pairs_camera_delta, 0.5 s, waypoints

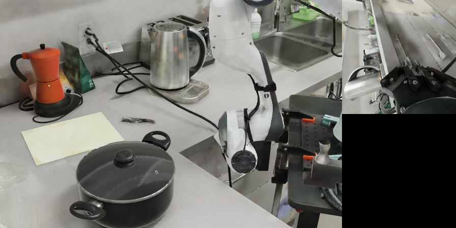R 218 97 1487, 7 -10 99, -9 99 11, 24. Camera 751, 0 -87 -50

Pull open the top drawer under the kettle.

position x=-1 y=+1 z=+1 rotation rx=+0.0 ry=-0.2 rz=-0.1 grip=-24
